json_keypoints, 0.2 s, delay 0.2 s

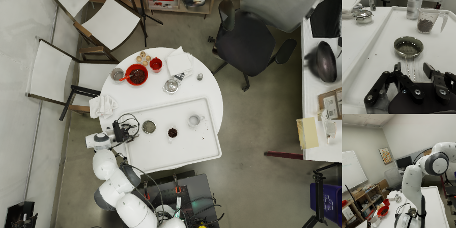R 568 68 32, 5 -87 -49, -100 -8 3, 60. Camera 419 -137 1506, 14 -4 -99, -23 -97 0
{"arm": {"points": [561.1, 172.6, 90.7, 607.4, 71.2, 31.0, 527.7, 65.1, 33.1]}}

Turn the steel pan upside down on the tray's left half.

{"arm": {"points": [562.3, 170.7, 89.6, 583.6, 68.0, 29.9, 558.2, 65.9, 29.9]}}
